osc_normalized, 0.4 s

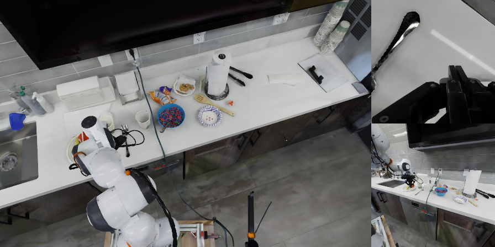R 444 265 101, 0 0 -100, -77 64 0, 4. Camera -52 -147 1360, 47 -1 -88, -1 -100 0

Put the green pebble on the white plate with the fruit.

[0.057, 0.332, -0.046, 0.003, -0.002, 0.150, 1.00]
